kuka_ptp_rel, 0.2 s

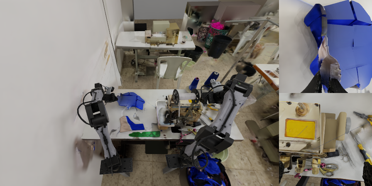R joints -41 90 110 -89 -17 -37, 271 -386 306, 45 1 -89, -2 -100 -2, 94. L joints 14 129 104 -51 40 16, 493 235 79, 33 -58 -75, -22 -82 53, 9. Camera -115 58 895, 63 -3 -78, -7 -100 -2

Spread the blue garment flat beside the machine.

L: PTP_REL {A1 2.20, A2 -2.22, A3 -9.81, A4 10.14, A5 3.68, A6 -5.63}
L: GRIP(0.0)
